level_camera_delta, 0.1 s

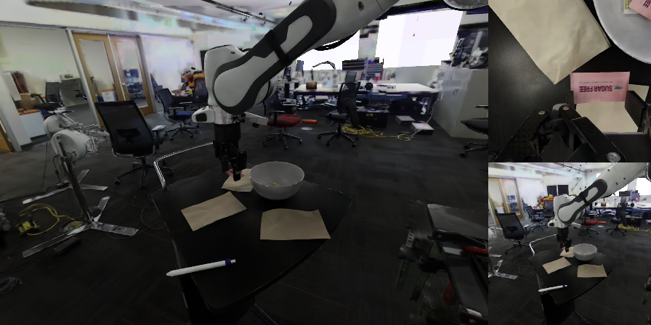R -56 321 619, 0 100 5, 60 4 -80, 60. Camera 401, -2 42 91, 100 5 0

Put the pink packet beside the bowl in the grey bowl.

R501486492499500499485
